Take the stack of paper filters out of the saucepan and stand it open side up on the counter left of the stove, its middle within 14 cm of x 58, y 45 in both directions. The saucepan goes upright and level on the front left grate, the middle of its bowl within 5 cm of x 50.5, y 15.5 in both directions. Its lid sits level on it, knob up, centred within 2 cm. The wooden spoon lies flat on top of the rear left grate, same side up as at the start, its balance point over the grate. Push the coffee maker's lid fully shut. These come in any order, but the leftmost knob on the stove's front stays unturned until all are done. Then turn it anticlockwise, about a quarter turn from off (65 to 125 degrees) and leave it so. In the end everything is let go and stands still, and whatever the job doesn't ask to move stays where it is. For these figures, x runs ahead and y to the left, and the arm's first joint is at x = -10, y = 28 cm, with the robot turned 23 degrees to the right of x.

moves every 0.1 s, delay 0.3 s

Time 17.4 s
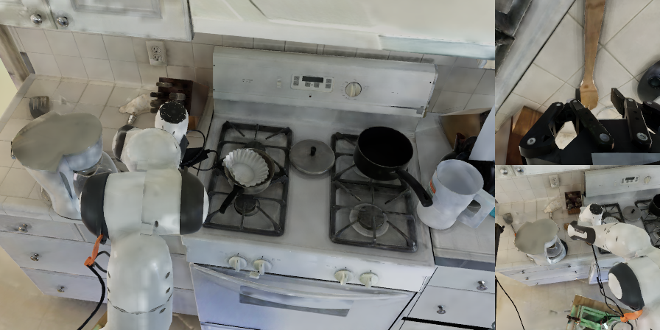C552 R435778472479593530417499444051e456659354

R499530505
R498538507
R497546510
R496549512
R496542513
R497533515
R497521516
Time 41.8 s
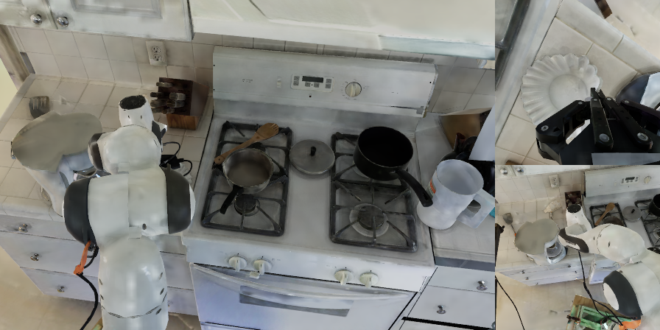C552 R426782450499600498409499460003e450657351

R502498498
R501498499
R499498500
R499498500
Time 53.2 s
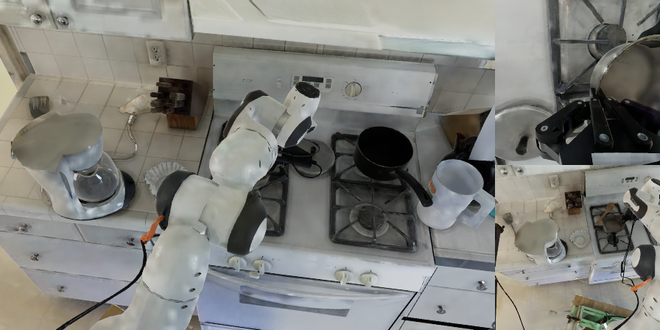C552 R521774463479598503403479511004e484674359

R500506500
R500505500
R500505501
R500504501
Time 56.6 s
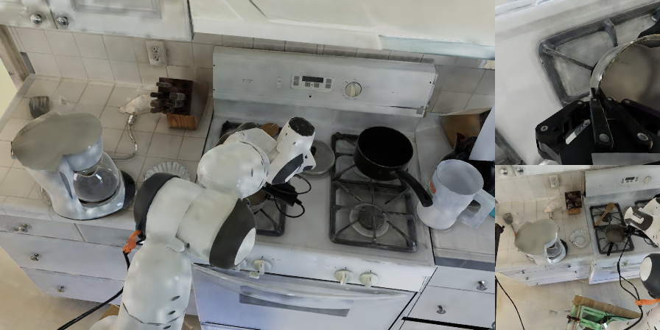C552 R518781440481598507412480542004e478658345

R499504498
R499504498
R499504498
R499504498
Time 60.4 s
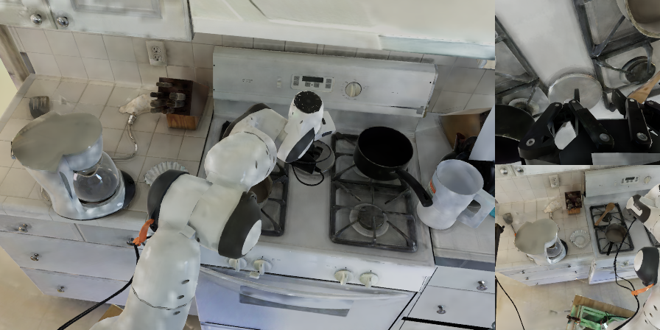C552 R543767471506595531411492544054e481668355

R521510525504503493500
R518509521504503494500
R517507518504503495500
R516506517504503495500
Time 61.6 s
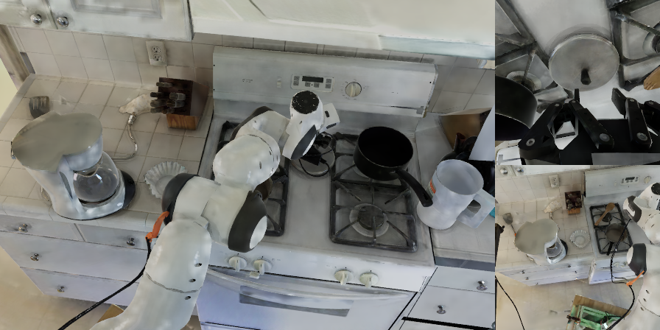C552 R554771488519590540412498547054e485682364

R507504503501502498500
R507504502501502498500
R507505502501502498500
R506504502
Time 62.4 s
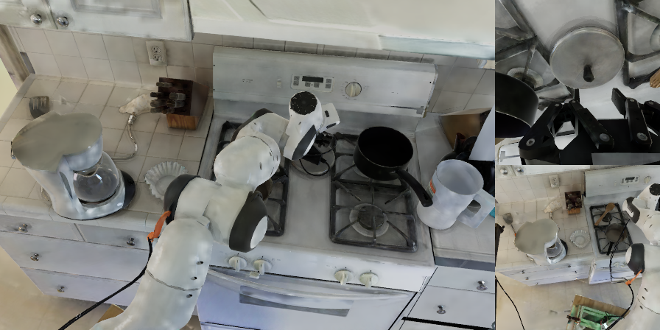C552 R556773490522589541412500548054e485685365

R501498499
hold
hold
R498500499
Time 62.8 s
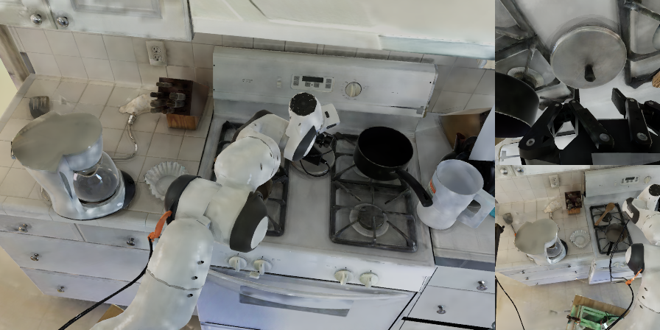C552 R557773490523588541413500549054e485685366

R498500500
R498500500
R498500499
R498500499
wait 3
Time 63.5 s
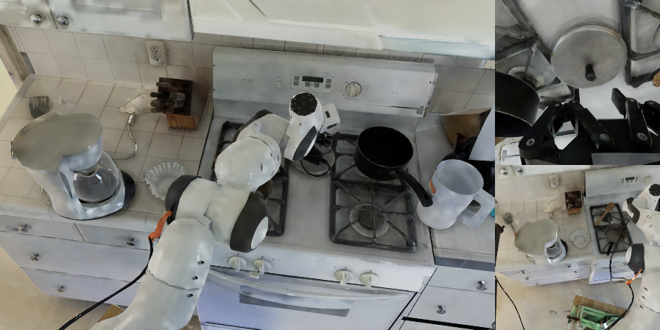C552 R557773490523588541413500549054e485685366

R502515501
R505529503
R506538505
R508540508
R509537511
R508525512
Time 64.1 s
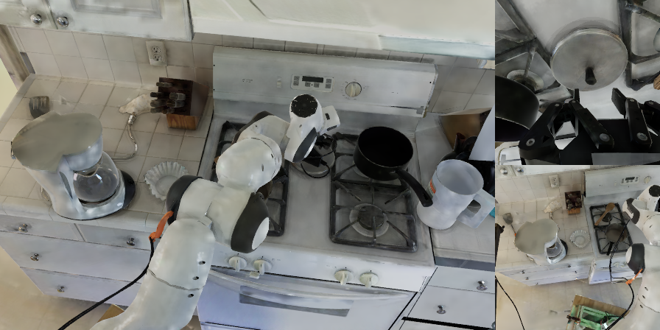C552 R557776490522589540413500549054e486687366

R506514511
R505505510
R504500508
R503499507501500499460
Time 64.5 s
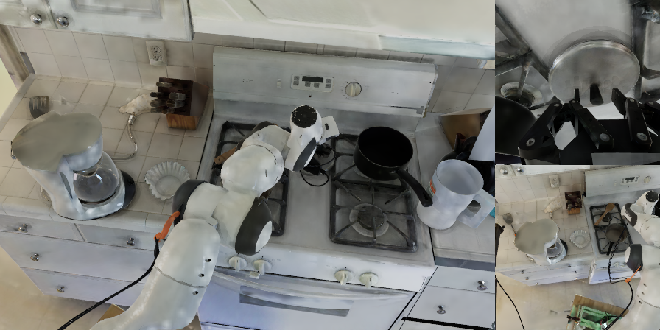C552 R558787490522589539413500549054e488693368

R503500506501500499460
R502502505501500499460
R502503504500500499460
R501502503500500500468
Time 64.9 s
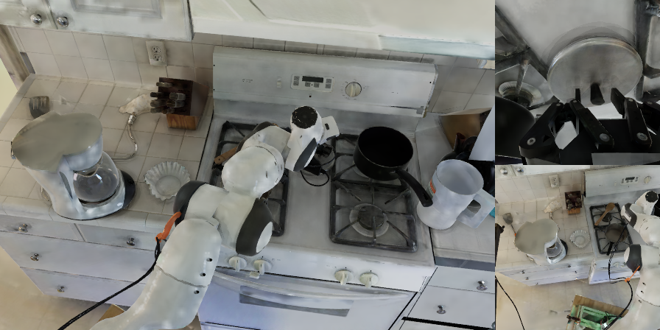C552 R559787491522589540413500549046e488695369

R501501502500500500477
R501501500500500500477
R501501499499500500477
R501501498
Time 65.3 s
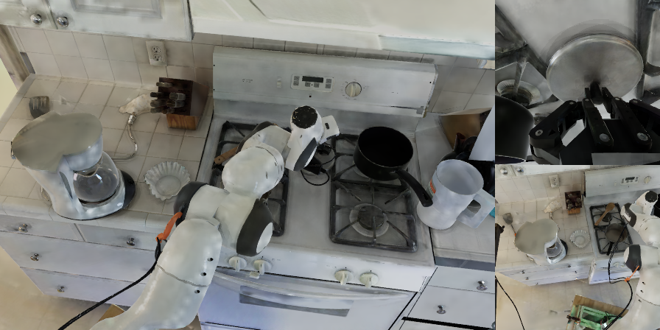C552 R559787492523588541413500549023e488696369

R501501498
R501501498
R501501498
R500480497
R499460497
R492441491
R483426485
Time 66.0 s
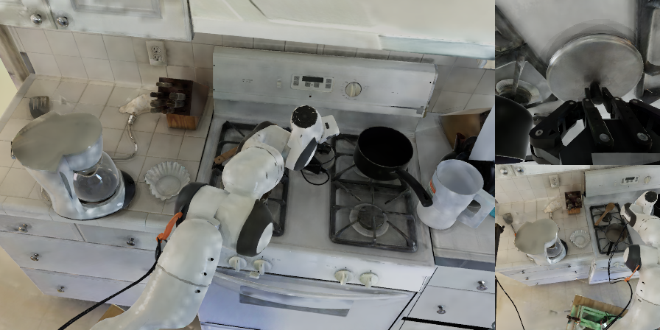C552 R559787493522588541413500549023e488696369

R474427479
R468436473
R471458473
R476478475
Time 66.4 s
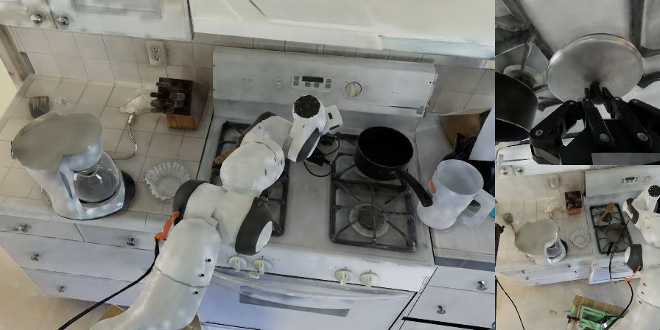C552 R560774494524588542413500549023e487691367

R483491479
R487498483
R489497487
R489495489
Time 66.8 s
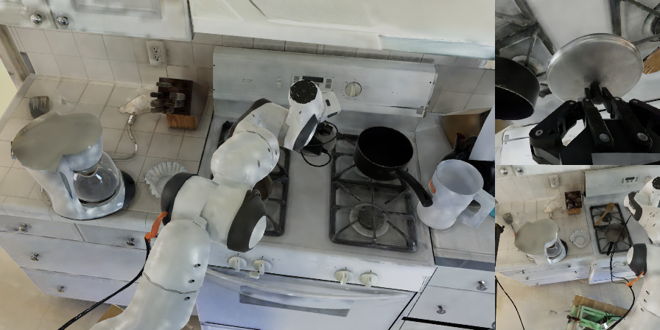C552 R555762491523588542412500548023e484680363

R490493491
R491497491
R494503492
R497508494
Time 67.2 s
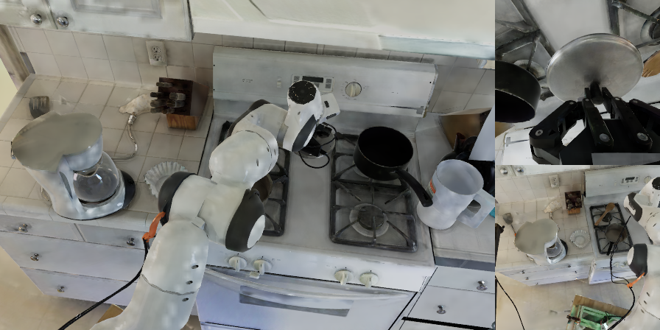C552 R554761489523588541413500548023e483678362

R500509497
R502506500
R502503503
R502500504
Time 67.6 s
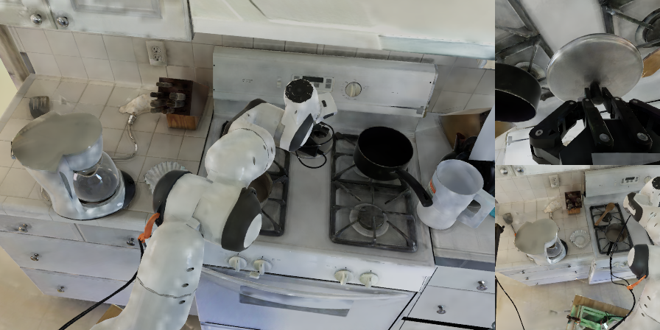C552 R552760487522589540413500549023e482675361

R502499504
R502499504
R501499504
R501499504
R501500504
R501500504
R501501503
R501502502
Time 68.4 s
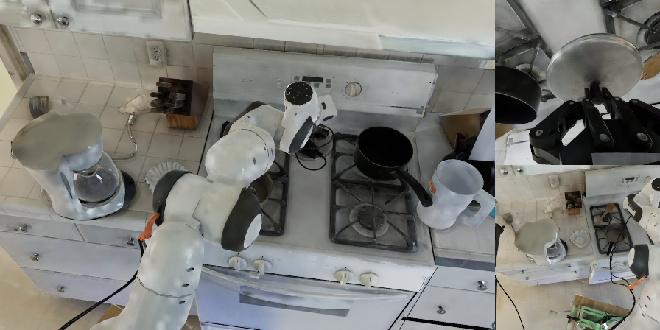C552 R552761486523589540413500549023e482675361

R500503502
R500502501
hold
hold
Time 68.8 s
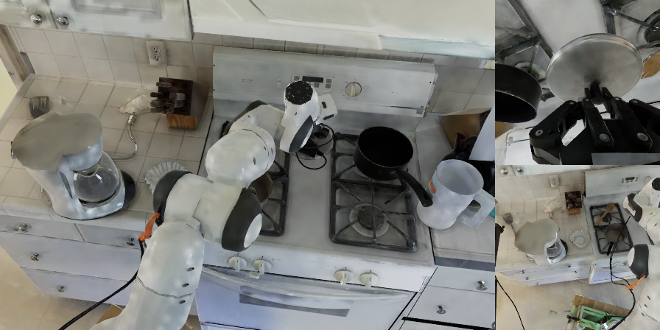C552 R552761487523589541413500549023e482675361

hold
hold
hold
hold
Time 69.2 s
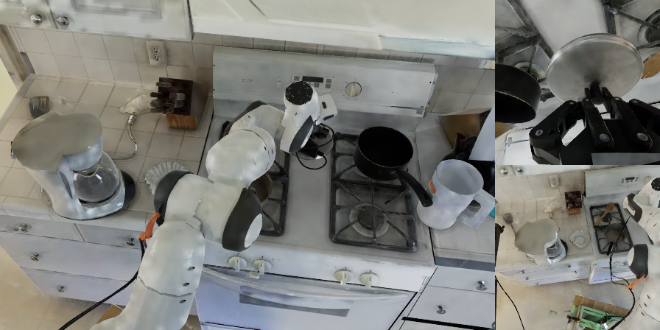C552 R552761487523589541413500549023e482675361

hold
R487500489
R476500480
R468500473
R460497466
R456495460
R455494456
R455494452
R456495450
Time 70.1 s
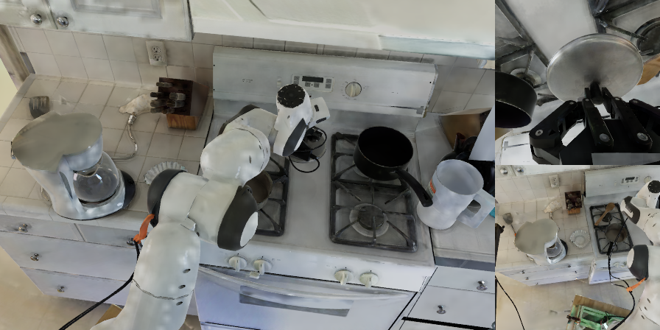C552 R545763484522589540412500548023e479671359

R457495450
R457495450
R457494450
R458494451
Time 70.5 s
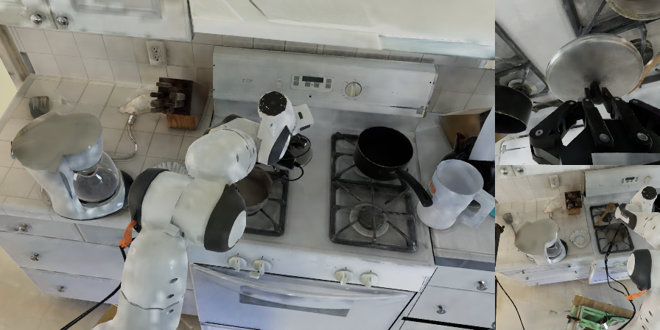C552 R533762476522589540412500548023e473662353

R458494451
R457494452
R458494453
R460494456503501500490
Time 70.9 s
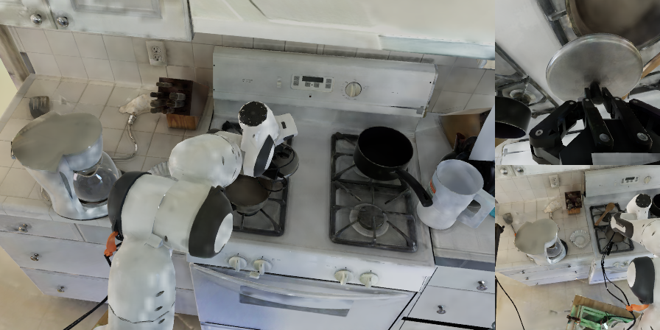C552 R522763467522589539412501548023e467655346

R465495460503501500490
R470495465503501500490
R479495472503501501490
R485500478503501501490
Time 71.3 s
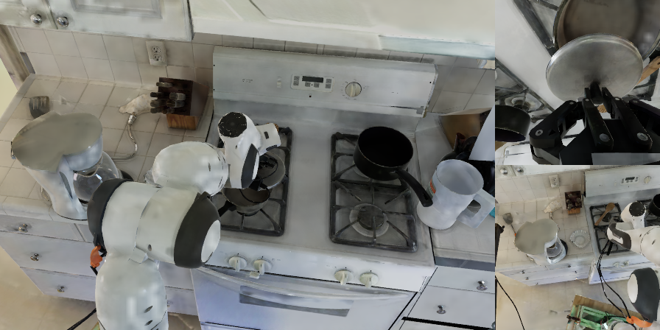C552 R511763457523589538412502548023e463650338

R490503483503501501490
R492506486503501501490
R492507489
R493507491
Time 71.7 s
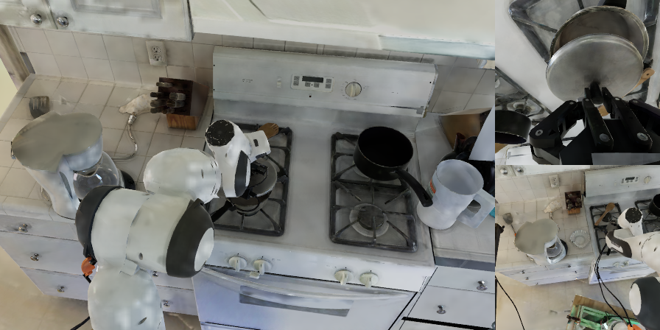C552 R505763451523589538413502549023e461647334

R494506492
R494507493
R495507494
R496505495
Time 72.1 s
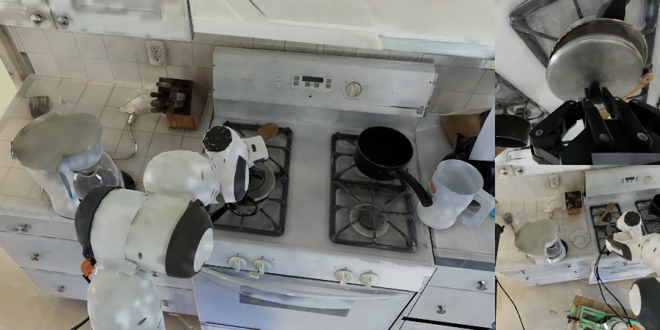C552 R504766449523589538413502549023e461647333

R497503496
R497503496
R497503496
R497503496
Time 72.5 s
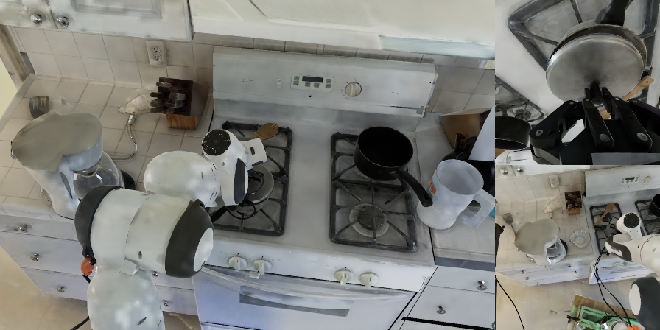C552 R503767449523589539413501549023e461647334

R497503496
R498503496
R498502496
R498502496
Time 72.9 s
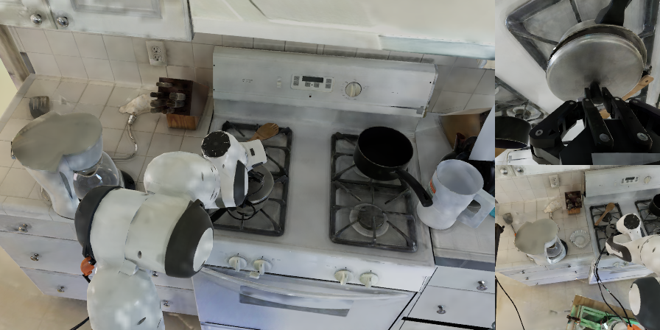C552 R503767449523588540413500549023e461647334

R498502496
R498502496
R499501497
R499501497
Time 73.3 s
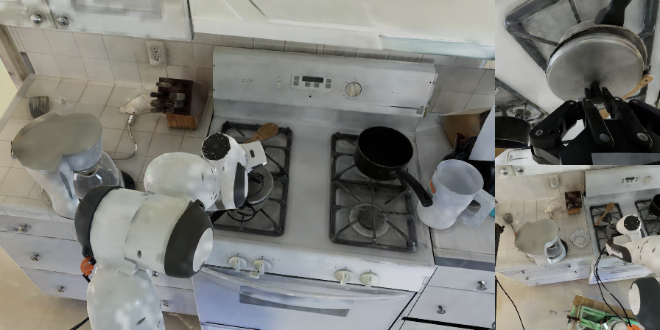C552 R503767448523588541413500550023e461647334

R500501497
R500501497
R500501497
R500501498
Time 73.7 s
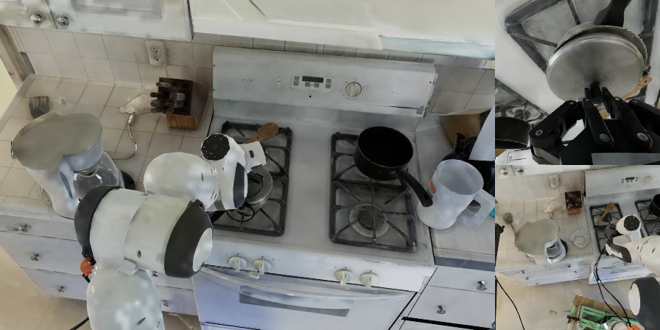C552 R502767448523588541413500550023e461647333

hold
hold
hold
hold
R501499501500499500521
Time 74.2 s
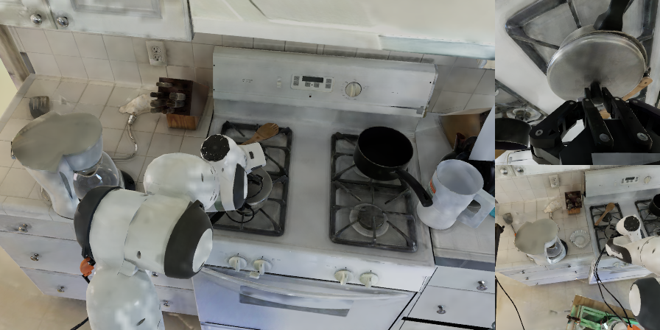C552 R502768447523588541413500549023e461647333

R501499501500499500521
R501499501500499500521
R501497503500500500514
R502495505501500500505
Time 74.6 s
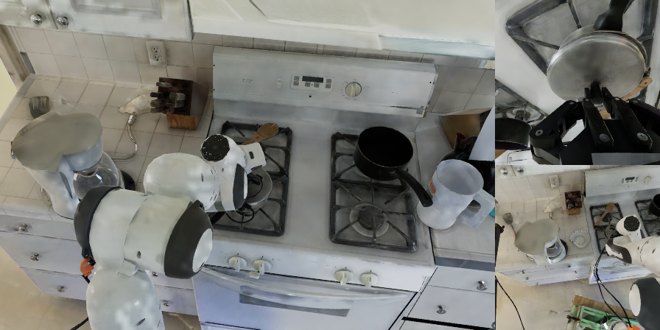C552 R502768447523589541413500549026e461647333

R502494505
R502494506
R502495505
R502496503
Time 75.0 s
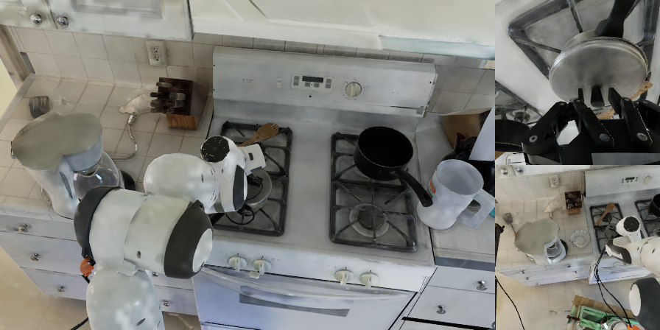C552 R502769446523589540413501548043e461647333

R501498501
hold
hold
R500488498
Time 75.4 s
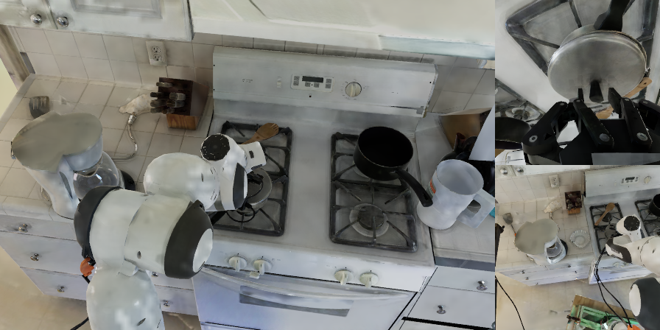C552 R502767448523588541413500548043e461647333

R500475498
R498470487499497500500
R496469475499494500500
R493477461498491501500
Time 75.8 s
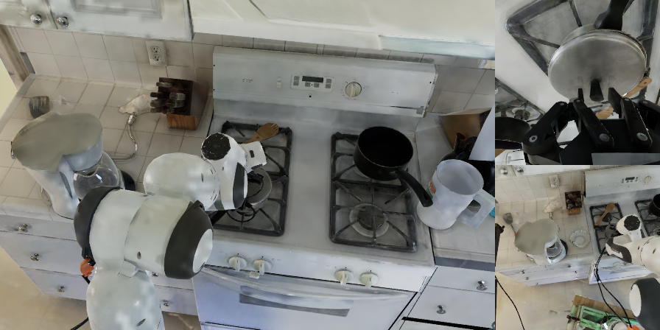C552 R502766448523589540413500549043e461646332

R490486449497489501500
R489493446497489502500
R488495447497489502500
R489496453497490502500
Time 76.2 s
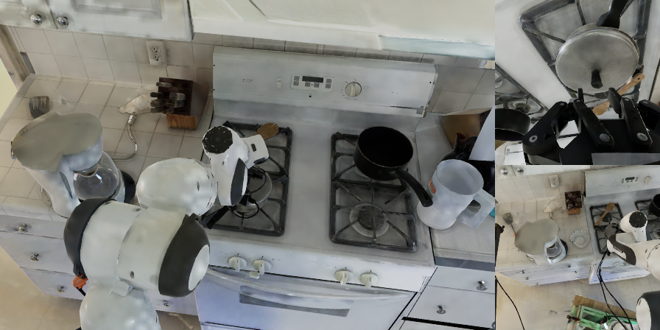C552 R502758443520589540410501544043e460643324

R491496459498492501500
R494497471499495501500
R495498476500496501500
R496499479500496501500
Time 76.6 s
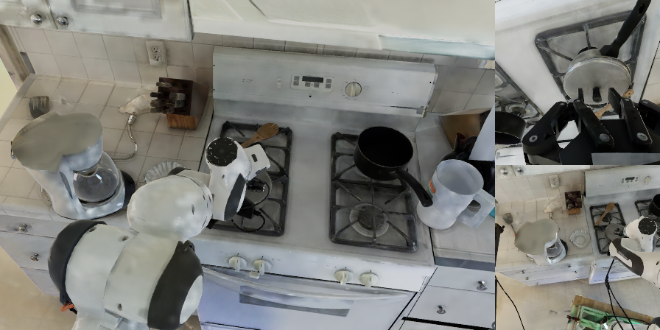C552 R500756430515591539406501534043e458640312

R496500481500496501500
R496500483500497501500
R495499485
R495499486500498501500
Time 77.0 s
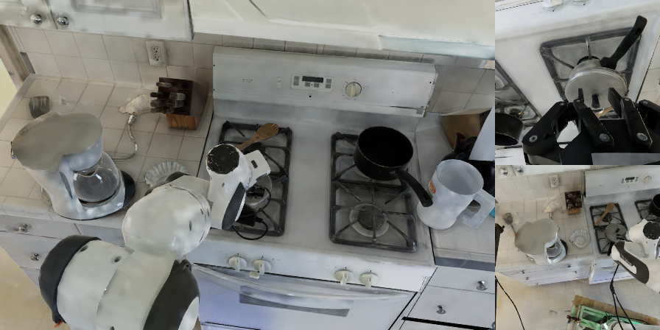C552 R499755424513592538404501529043e458640305

R496499486500497501500
R497499487
R497500490
R497500493
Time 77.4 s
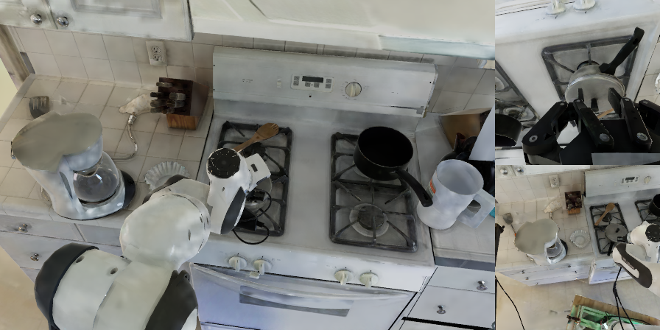C552 R498755420511592537403501526043e458639302

R497501496
R497501497
R498501497
R498501498
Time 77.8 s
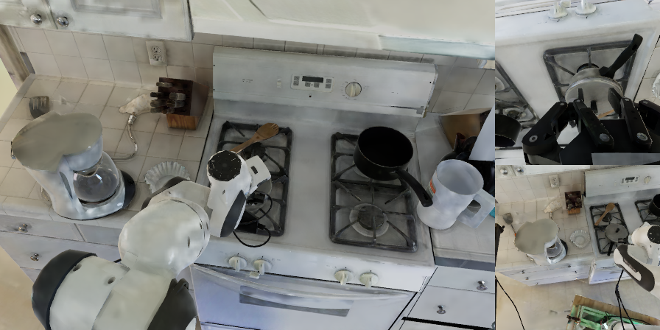C552 R498755418511592537403502524043e457639299

R498501498
R498500499
hold
hold
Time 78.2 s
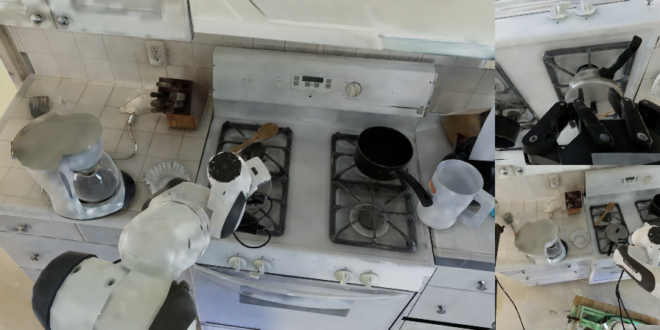C552 R498755418510592537403501524043e458639299

hold
R501500502
R501500502
R501500502
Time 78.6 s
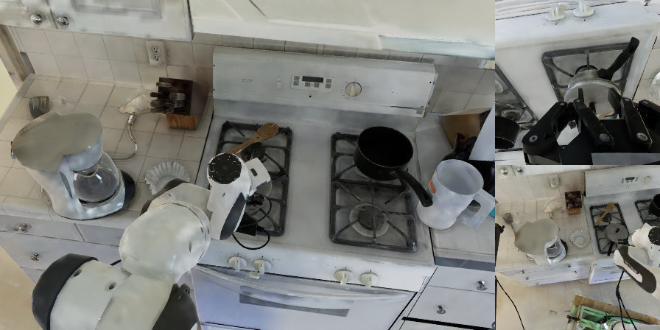C552 R497755417509592537403500524043e458640298

hold
hold
hold
hold
R502502500e500500502
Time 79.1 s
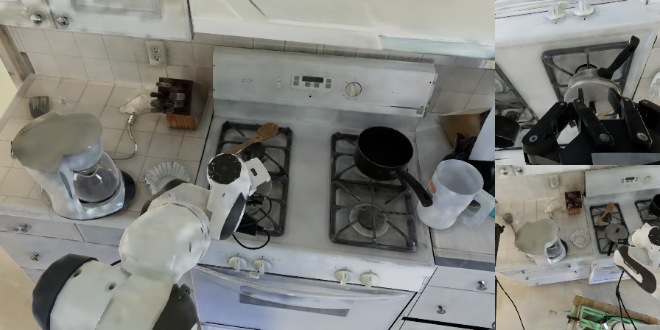C552 R497754417510592538403500524043e458640298

R505503499499500498500e499500504
R509505498499501496500e497500506
R515507496498502494500e496499510
R521511494497503492500e494499514
R525514492496504490500e493499518
R527518491495504489500e493500522
R528522490494504489500e494500526
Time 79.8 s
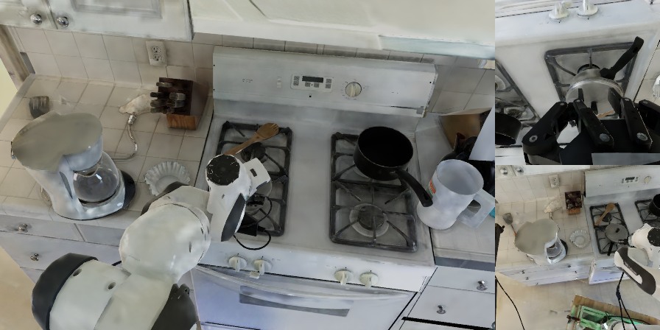C552 R499755417513592538403504524043e458640298

R527526488494503490500e497501528
R526529487495502490500e500502530
R523533486495502492500e504503530
R519537484495501493500e509503530
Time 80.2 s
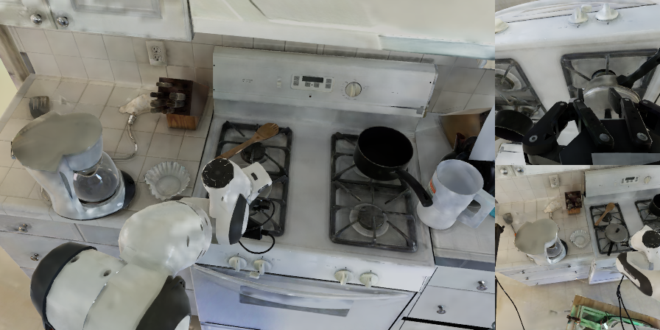C552 R506759414523591533404515525043e456639302

R514539483495501496500e513504529
R509541482496500498500e517505527
R503541481497500501500e521506525
R498541480499499503500e525506521
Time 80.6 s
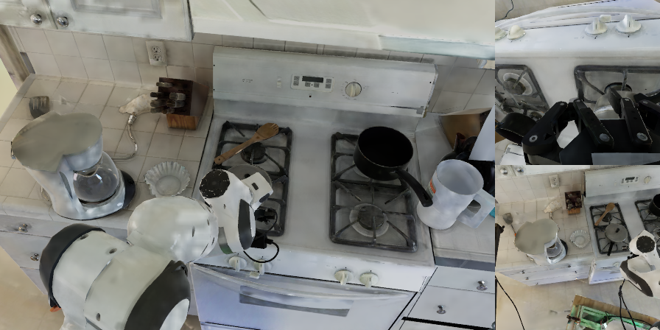C552 R511768409532590529406526524043e456640309

R492539480500499505500e528507517
R488536480500498507500e530507513
R484532480501499509500e531507509
R482528481502499510500e531507504
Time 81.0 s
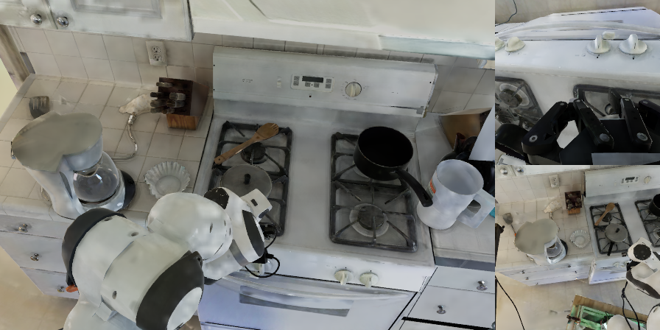C552 R511779402532591527406528520043e461641315

R480523481503499510500e533507498
R480518483504499511500e534507493
R480513485505499511500e533507489
R482508487505500511500e531506486
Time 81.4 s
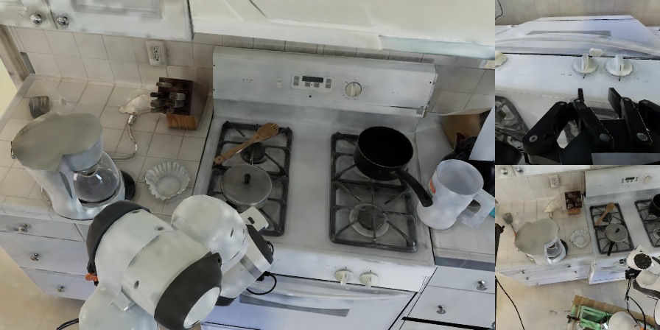C552 R505789395524593528403520516043e468643318

R485503491505500510500e527506485
R487500495505500509500e523505485
R490498496505501507500e519504486
R493496497505501506500e516504487
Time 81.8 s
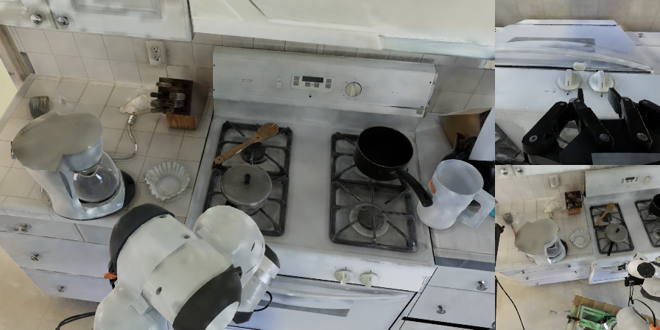C552 R498793388514594531401510513043e475644316

R497495500504501505500e512503489
R502494505504502503500e509502491
R506495507503502501500e507502493
R507495507
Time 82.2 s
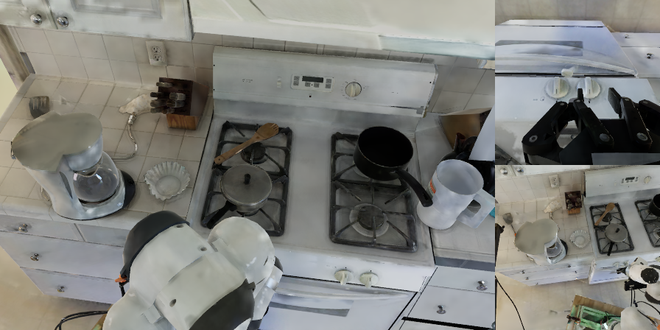C552 R492794384506594533401502511043e479645313

R508495508502502500500
R509495507
R509495507
R509495507
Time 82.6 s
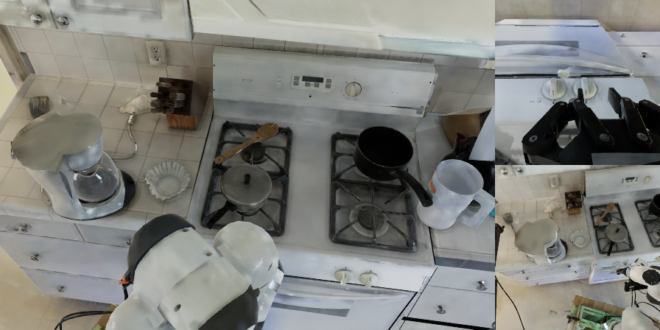C552 R491794384503594534401499511043e481645311

R507496506
R504497505
R501499503
hold
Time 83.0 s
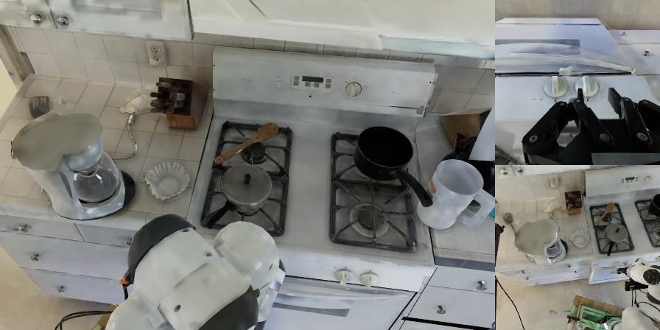C552 R493793385504594535401500512043e481645311

hold
hold
hold
hold
